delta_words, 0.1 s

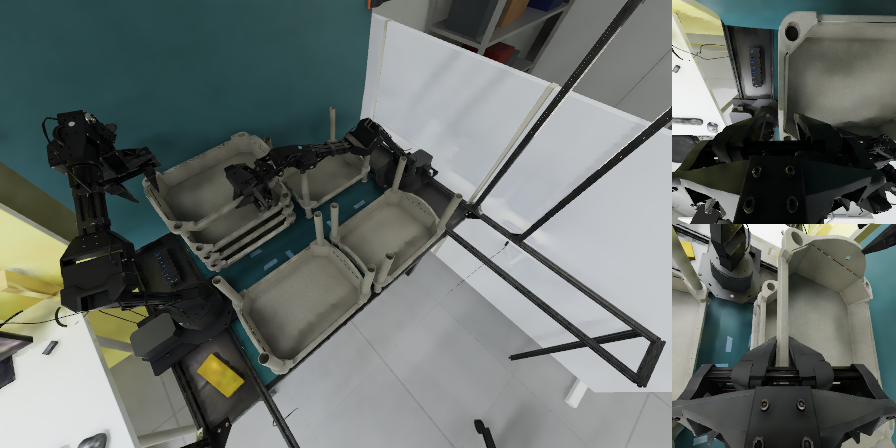R -299 596 478, -72 66 -21, -60 -45 66, 11. L -514 511 445, 0 100 0, 74 0 68, 50. Camera 867, 0 83 56, 100 0 0

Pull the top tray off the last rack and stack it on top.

R right 0 close 11 L down 11 away 2 cw 1 open 1
